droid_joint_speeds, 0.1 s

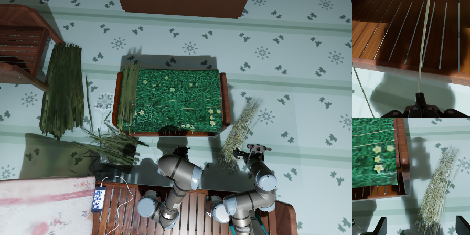R joints -73 -53 -111 -77 80 16, 373 -310 439, 50 -2 -86, -3 -100 0, 88. L joints -112 -134 -144 40 119 -29, 419 63 -53, 62 26 -74, 30 -95 -9, 1. Camera 232 66 1497, 27 2 -96, 8 -100 0

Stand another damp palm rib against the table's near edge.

[0.00, 0.00, 0.00, 0.00, 0.00, 0.00, 0.00, 0.00, 0.00, 0.00, 0.00, 0.00, 0.00, 1.00]
